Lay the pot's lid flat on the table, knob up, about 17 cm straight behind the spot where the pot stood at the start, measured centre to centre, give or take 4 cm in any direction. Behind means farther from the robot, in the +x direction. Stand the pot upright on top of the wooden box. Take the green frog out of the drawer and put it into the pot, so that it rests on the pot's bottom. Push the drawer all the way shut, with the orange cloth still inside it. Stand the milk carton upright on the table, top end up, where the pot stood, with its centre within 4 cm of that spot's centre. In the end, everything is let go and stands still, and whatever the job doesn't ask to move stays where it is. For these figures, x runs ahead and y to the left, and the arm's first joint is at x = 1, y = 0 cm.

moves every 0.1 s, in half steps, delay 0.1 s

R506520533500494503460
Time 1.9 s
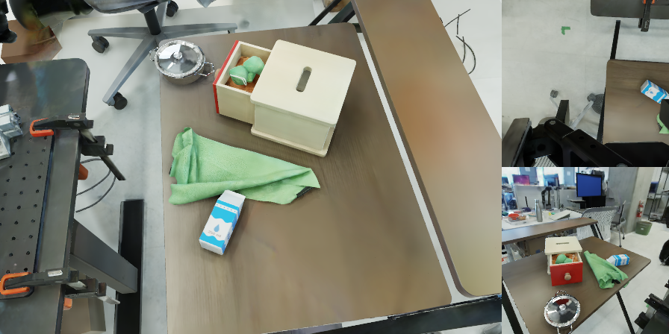C564 R443552264514596477488525596088e316471298

R510540564501486504460
R517562601502480509460
R522576621504476510464
R524582633505474509473
R526582634505474509482
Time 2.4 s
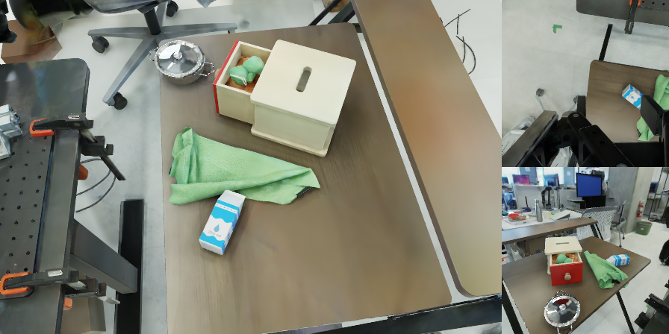C564 R445560278512597478476524594053e320470297

R526582631507476507491
R526582631507476507500
R526582631508476509500
R526584631507476510500
R527584633507476510500
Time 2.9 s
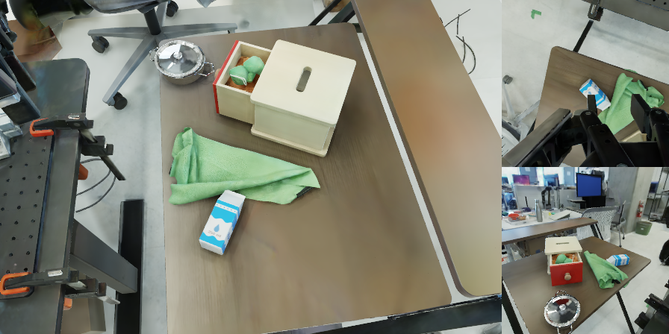C564 R449575302510598482458520588039e332467297

R530582633507476510500
R534580634508476509500
R536580636508476509500
R538580636508474509500
R537582637508474509500
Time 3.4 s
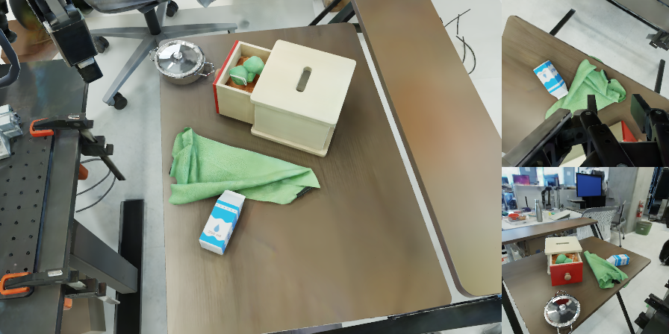C564 R452592329508599487440515579039e351467302

R538582639508474509500
R538584639508472509500
R538584639508472509500
R538584639508472509500
R540586637508470509500
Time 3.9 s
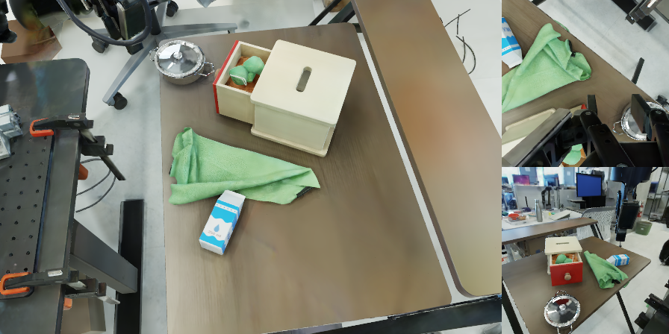C564 R456605351505600491428510569039e368472309

R541586636508470509500
R541586636507468507500
R544588636508468506500
R543584629507470505500
R542580622507472505500
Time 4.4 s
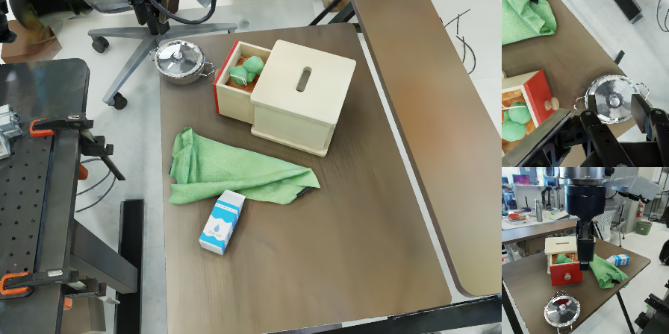C564 R459620376501600497417503556039e385482319

R535556585504480502500
R529534549503486500500
R523516522500492500500
R520502506499494499500
R513498502
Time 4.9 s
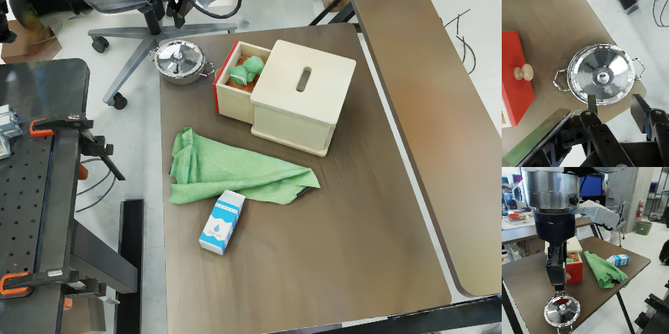C564 R463629389499600500412499548039e395491325

R510498499
R506500497
hold
R500502497
R499502496
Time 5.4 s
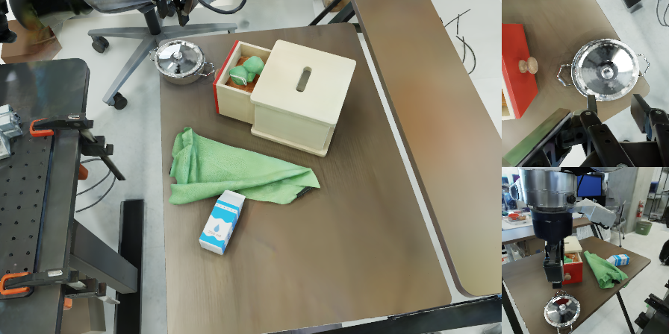C564 R464628389500600500411501546040e395491325

hold
hold
hold
hold
R496524498
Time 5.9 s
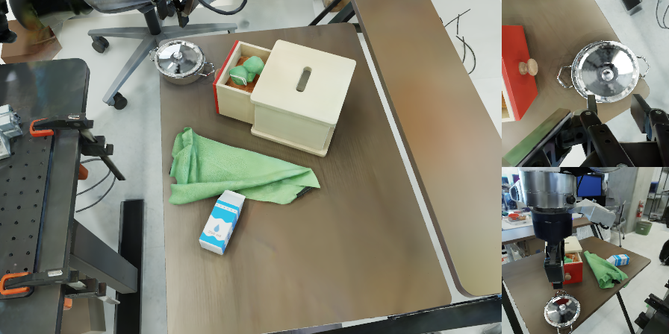C564 R464629389500600499411500546040e396493325

R492548500
R489578500
R490598504
R497592508
R501576513504504496500
R507554513506504495500
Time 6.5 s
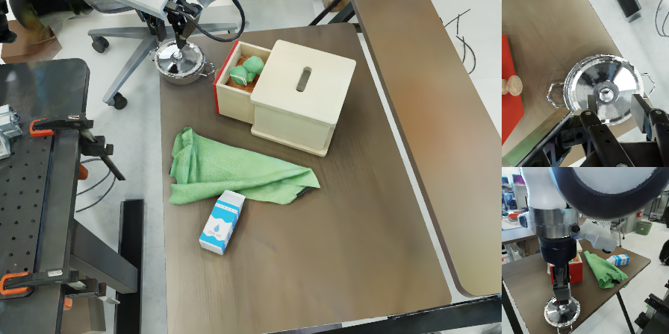C564 R461642387497600497410499544040e400498327

R511540515505506493500
R509534513505506493500
R509532513503506494500
R507524513503506494500
R507516513503506494500
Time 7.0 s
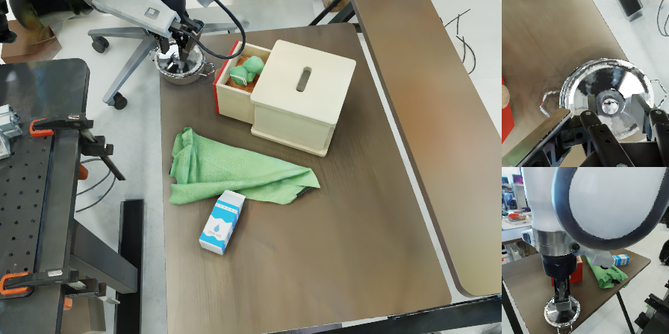C564 R461649387497600498410498544040e403502329

R508508512505506493500
R508504512505506493500
R507502510505506493500
R505502509503506494500
R501502507502504496500
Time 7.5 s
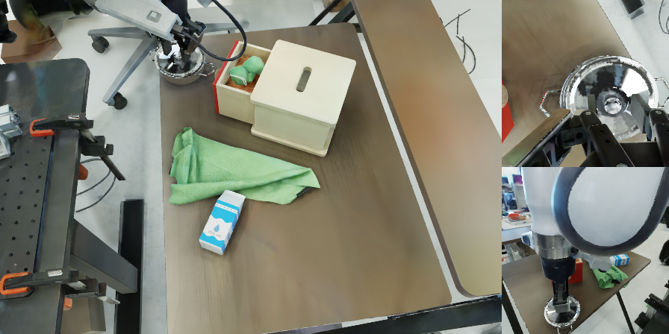C564 R462650388498600499411499545040e403504330

R498502504
R499502501501500499460
R499500499500500500460
R499500496500500500464
R496498496500500500473
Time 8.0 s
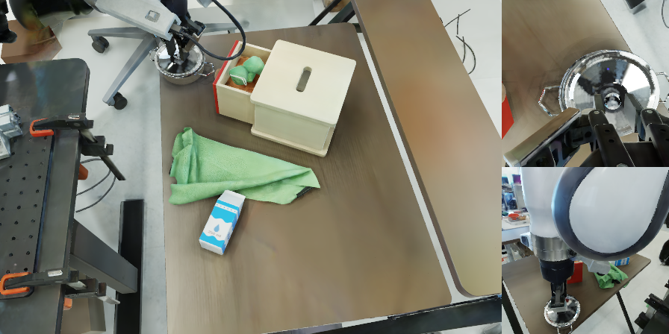C564 R462651389500600499411500546022e403504331

R497498497500500500482
R497498497500500500483
R497498497500500500483
R497498497500500500483
R497498497
R496498496
R496498496
R497498497
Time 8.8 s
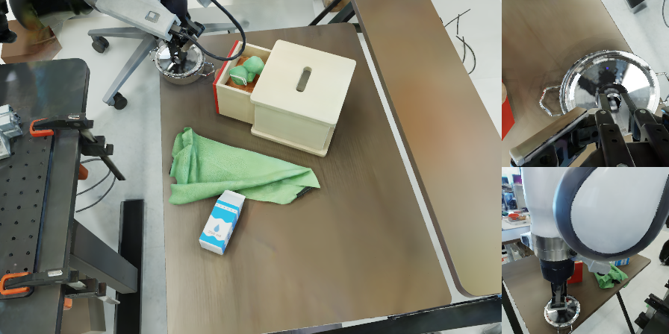C564 R462651389500600499411500546017e403504331

R497498497
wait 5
R504472502
R507444502
R534410507
R555384509
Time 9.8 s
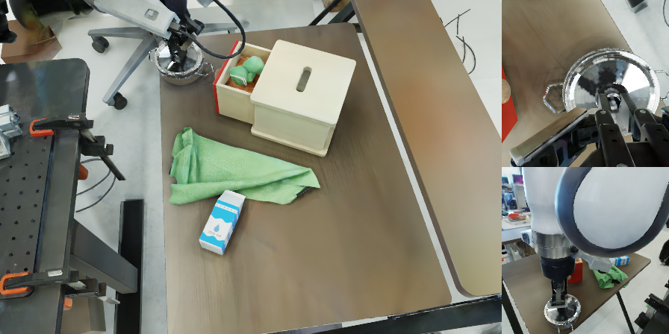C564 R464647389501600499412502547017e402502329

R577374516
R592374524
R599382531501496507490
R603392538502496509490
R609414541504496510490
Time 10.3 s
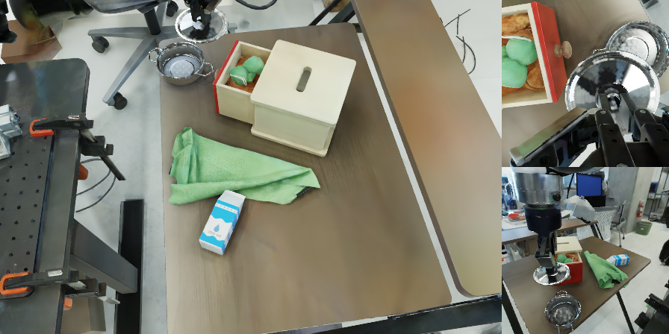C564 R479626389504600497412505548017e400497326

R614434547507496510490
R609488547507496510490
R600534546507496510490
R582594544507496510490
R568634541507496510490
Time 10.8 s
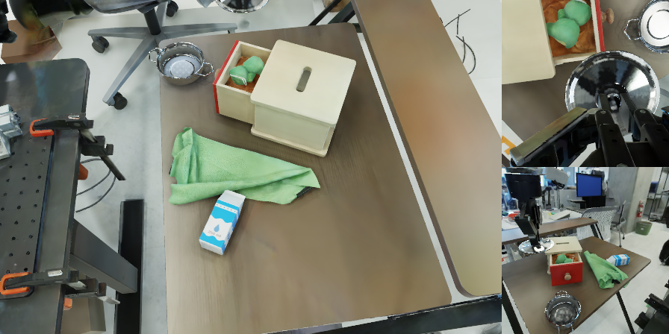C564 R497615392504600496413505548017e405505328

R557658535505494509490
R551664532504494507490
R547652530504494504490
R544636530504494502490
R534614525503494500490
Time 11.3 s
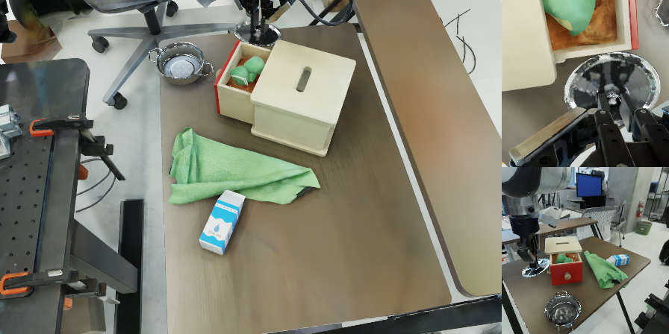C564 R505642394500600498412501548017e413528333

R527596521503494500490
R522570521504494499490
R518552519504494499490
R509536513504494499490
R502530509504496499490
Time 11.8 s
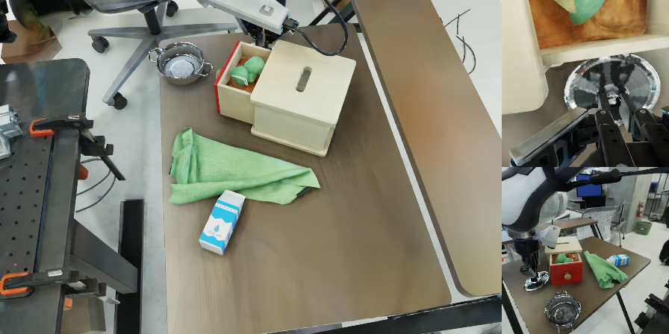C564 R506655395499600498412500548017e415541335

R502522509
R501522507
R500520506
R500520506
R500520506503496500525
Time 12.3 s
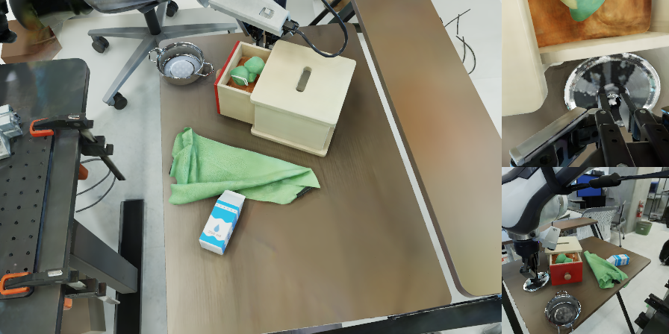C564 R507655396500600498412501548017e415542335

R500520506503496500525
R498520504503496500525
R500516506501496501517
R501504507501498501508
R504496507
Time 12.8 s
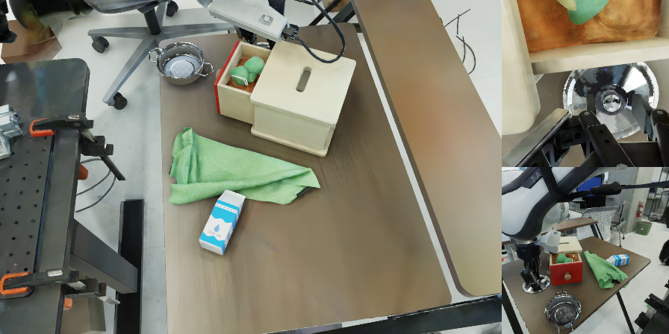C564 R506659395500600498411500546042e415544335

R504490507
R503492503
hold
R497500497
R496502496
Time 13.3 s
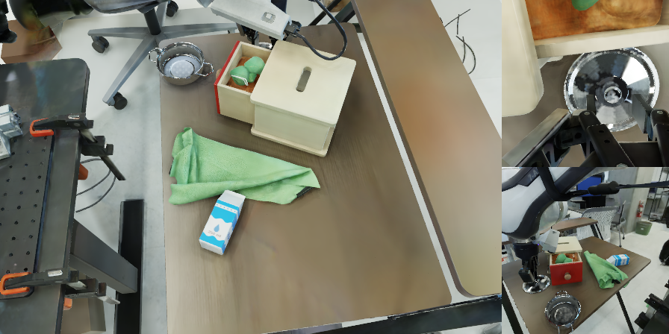C564 R507658397500600500411500546041e415544336

R494502497
R496500498
hold
hold
hold
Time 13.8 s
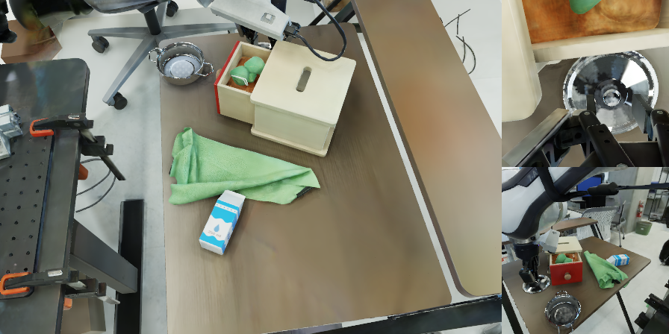C564 R507658396499600499411500546041e415544336

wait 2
R494474503
R490448504
R457424507500508500500
R425406507500514500500
R385400500499526501500
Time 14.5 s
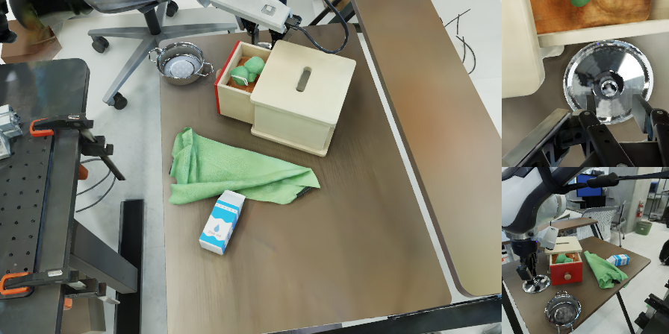C564 R506653398500600500412500547041e414540336

R359402491500534500500
R351422466500546500500
R352442443499554499500
R369464420499560499500
R382480410497564497500
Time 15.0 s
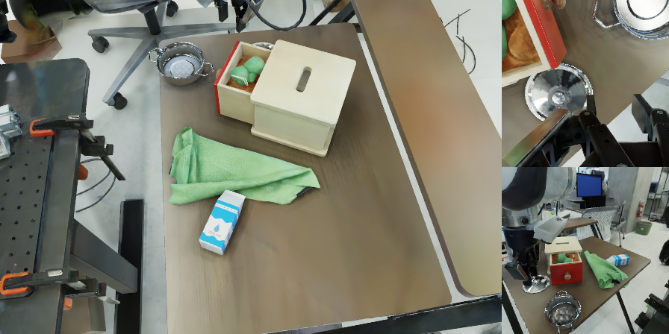C564 R486640398498600500427499569041e408515334

R396490408499564499500
R406494413500566497500
R416498417502564496500
R421498420500564494500
R429496432500554494500
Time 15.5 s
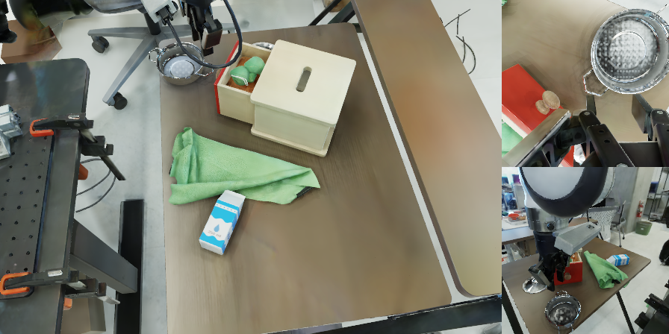C564 R475642385497600499456500590041e402503331

R436494445502546496500
R450488467502530496500
R464484482502518496500
R473482492502510496500
R478484496503506494500
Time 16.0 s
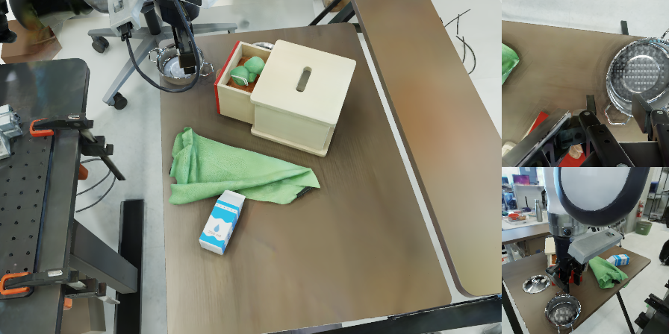C564 R469644377497600498476501597041e399499330

R479486498503504494500
R479486498503504494500
R478488496
R480492494
R486498494
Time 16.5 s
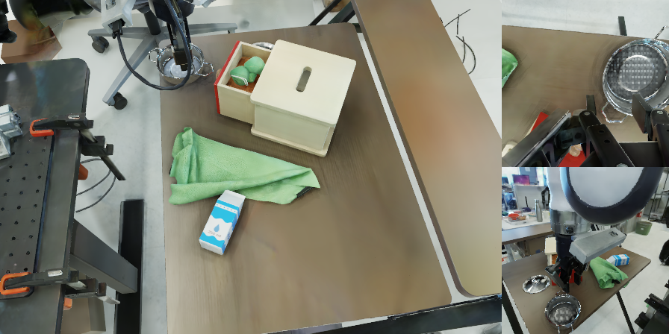C564 R467642377499600500478500598041e398497330

R495502494
R500504497
R504504499
R504504502
R504504502
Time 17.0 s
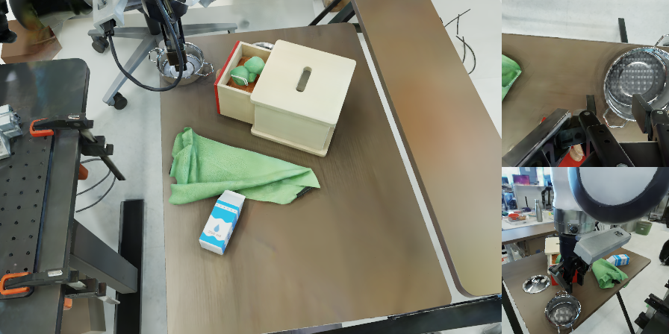C564 R465642376499600500479500598041e396495329

R504504502
R504504502
R504504502
R504504502
R504504502
R504504502
R506526503
R506548503
R507572502
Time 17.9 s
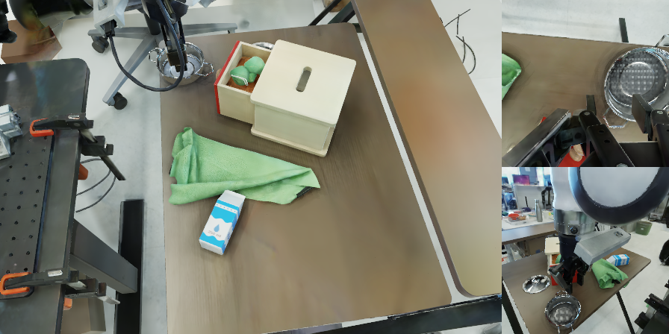C564 R465642376500600500478500598041e397496329

R507588502
R508578503
R508562503
R507542502
R503526500
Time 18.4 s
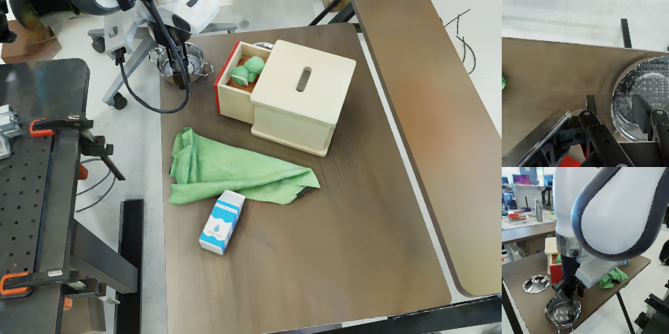C564 R465655376499600500478500598041e402503332

R503514500
R503506500
R504504502
R504502502
R503502500
hold
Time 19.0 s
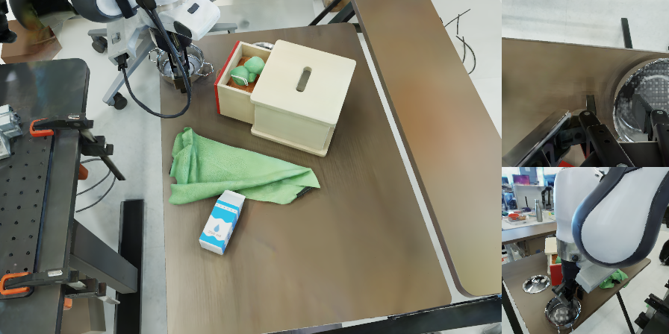C564 R465657376500600500478500598041e403505333

hold
hold
R500502500499500501460
R500500500499500501460
R500500500499500501461
R499500499499500501471
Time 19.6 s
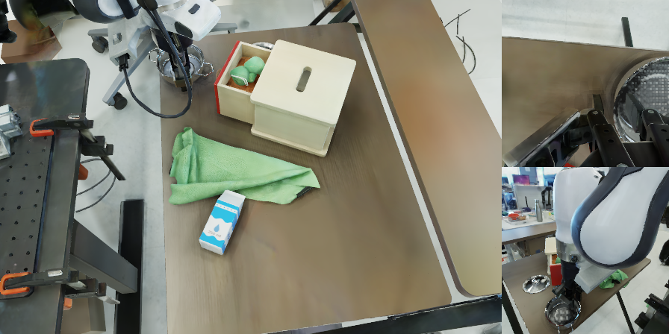C564 R466658376500600500478500598020e403506333

R499500499499500501480
R499500499499500501489
R496500498499500501491
R494502497500500503492
R493502495500500503492
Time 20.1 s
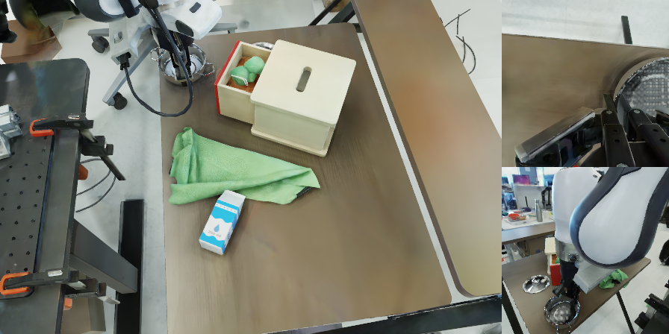C564 R466658377500600500478500598008e403506333

R493502495
R493502495
R493502495
R494502497
R494502497
R494502497
R496502496
R496502496
R496500496
R497500497
R497500497
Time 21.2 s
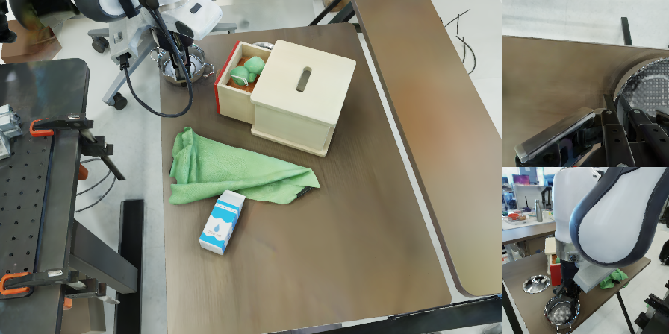C564 R466658376499600500479500598008e403505333

R497500497
R497500497
R497500497
R497500497
R497500497
R497500497
R497472497
R499442496500502500492
R506398495500508500492
R517354498502516496492
R527322497503526494492
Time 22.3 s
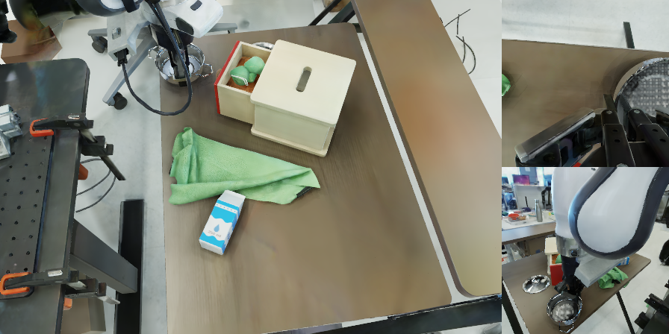C564 R466651374497600498481502598008e401501331

R531308496503534494492
R537310487504540496492
R542318483504546496492
R563344471506550495492
R586368467506554495492
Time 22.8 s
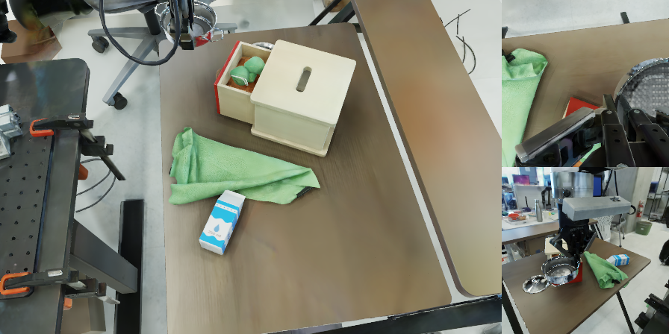C564 R474621370497600497504503600008e393489324

R614412458506556495492
R635448454506556495492
R646490455506552495492
R655520458504548496492
R659540463503544494492
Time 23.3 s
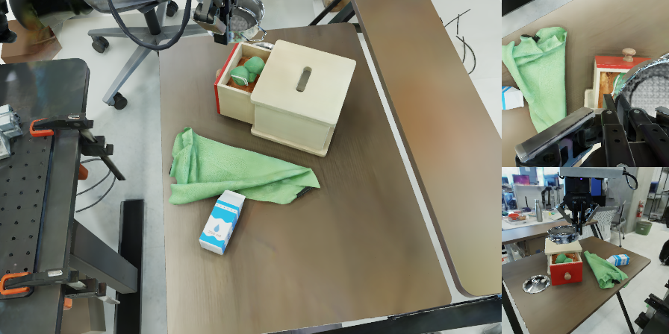C564 R491611357497600498534503594008e394489320

R664548466503544494492
R650550476505538493492
R636550486505532493492
R600548503505522493492
R570546517505514493492
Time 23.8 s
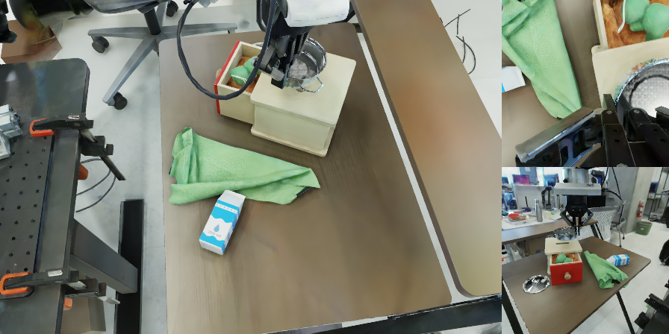C564 R513623345496600498556504583008e408506321

R547536527505508493492
R536526530505504493492
R526512528506502492492
R517508525506502492492
R513508523505502493492
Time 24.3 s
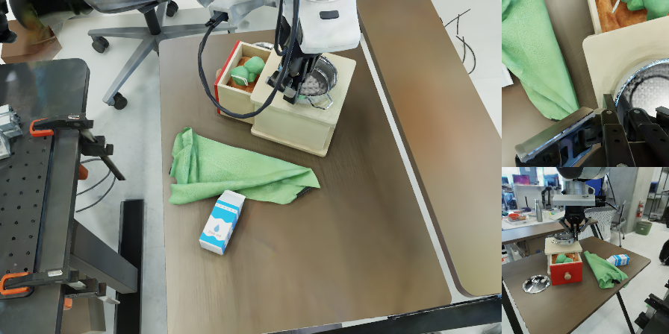C564 R516629345496600498558504582008e412513321

R513508523505502493492
R513508523505502493492
R513508523505502493492
R513508523505502493530
R515508522503502492530
R513506518502502493529
R514498512502502493520
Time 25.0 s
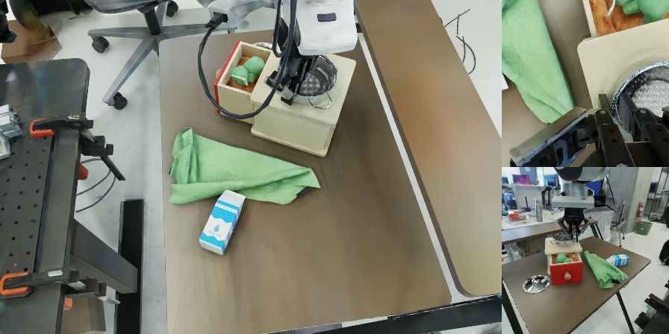C564 R516631347496600499558503581022e412513321

R513488505502500493511
R513488502
R508488500
R503490497
R499492499
